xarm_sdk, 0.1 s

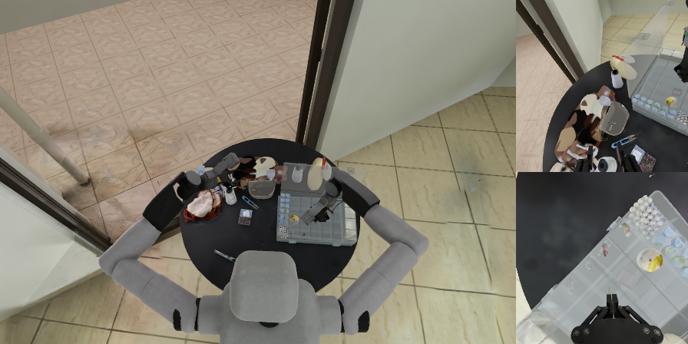R 423 -221 95, -13 16 -98, 77 64 0, 0. L 532 136 280, 54 -50 -68, -81 -54 -24, 39. Camera -106 22 1327, 53 1 -85, 1 -100 -1
right.set_servo_cartesian([423.1, -220.9, 94.7, 179.8, -11.6, 129.6])
right.set_gripper_position(0)
left.set_servo_cartesian([532.2, 135.9, 280.2, -160.4, -44.0, -70.3])
left.set_gripper_position(472)

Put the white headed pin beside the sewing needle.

right.set_servo_cartesian([424.0, -224.1, 88.6, 180.2, -11.1, 129.5])
left.set_servo_cartesian([537.2, 152.9, 290.5, -159.4, -44.8, -69.6])
left.set_gripper_position(470)
